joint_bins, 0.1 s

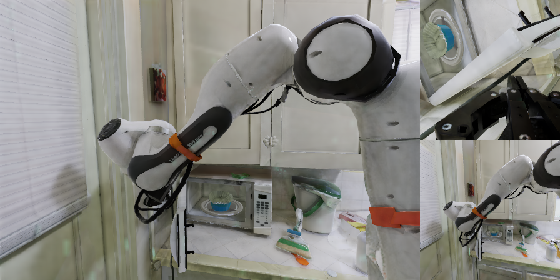R joints 32 8 0 -113 -48 115 31, 581 193 279, 38 -54 -75, -28 71 -65, 1. Camera -78 423 561, 85 -52 -11, -52 -85 0

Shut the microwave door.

128 128 128 125 126 130 131 2
